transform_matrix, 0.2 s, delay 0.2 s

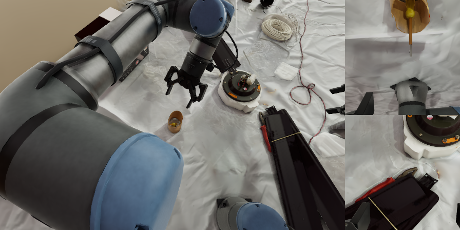R 372 -540 259, 25 43 -87, 87 -50 0, 88. L 383 -17 236, -51 38 -77, -60 -80 0, 87. Camera 70 -3 750, 45 0 -89, 1 -100 0
right matrix: 0.434 0.867 0.246 0.372 0.750 -0.499 0.434 -0.540 0.499 -0.004 -0.867 0.259; gripper: 0.088
left matrix: 0.619 -0.600 -0.507 0.383 -0.463 -0.800 0.382 -0.017 -0.635 -0.002 -0.773 0.236; gripper: 0.087

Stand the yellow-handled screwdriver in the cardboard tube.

done
